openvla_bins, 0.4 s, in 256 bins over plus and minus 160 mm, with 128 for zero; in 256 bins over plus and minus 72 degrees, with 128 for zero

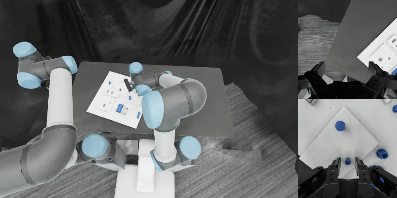R -78 -47 1163, -1 47 89, -42 -80 42, 30. L -528 -76 918, -1 46 89, 91 -35 20, 85. Camera 1056, 1 -46 -89

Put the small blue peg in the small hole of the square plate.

128 128 128 128 128 128 82 128 128 128 128 128 128 255
